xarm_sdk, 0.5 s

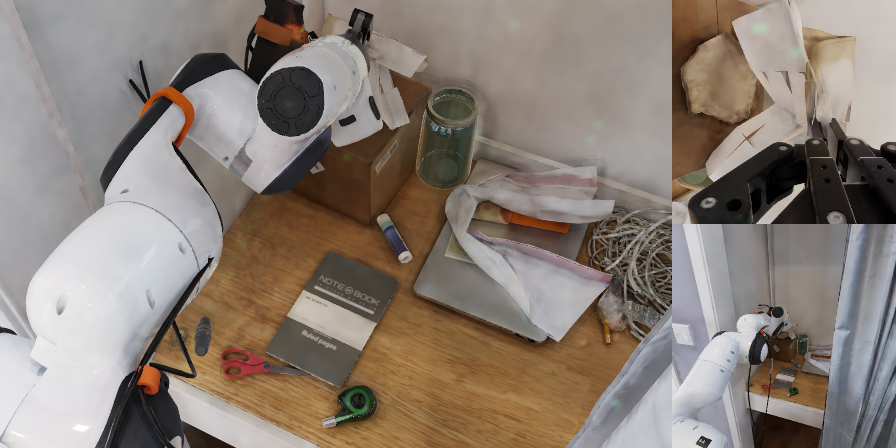R 915 331 327, 76 40 -51, 53 8 85, 9. Camera 295 -210 1023, 43 41 -80, 69 -73 0
arm.set_servo_cartesian([915.5, 330.7, 326.8, 121.1, -8.6, 112.4])
arm.set_gripper_position(87)

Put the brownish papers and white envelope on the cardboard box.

arm.set_servo_cartesian([866.1, 335.6, 262.8, 135.5, -11.6, 109.0])
arm.set_gripper_position(0)
